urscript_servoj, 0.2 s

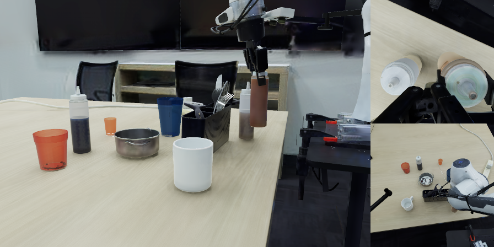R joints 13 -2 23 -144 3 129 4, 322 241 184, -19 -11 -97, -48 87 0, 41. Camera 144 1145 257, 40 -89 -21, -91 -41 0
servoj([0.2325, -0.0429, 0.3976, -2.5052, 0.0535, 2.2513, 0.0657])
rq_move(136)

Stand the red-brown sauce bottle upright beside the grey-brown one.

servoj([0.2419, 0.0567, 0.4054, -2.4964, 0.0105, 2.3481, 0.1324])
rq_move(252)
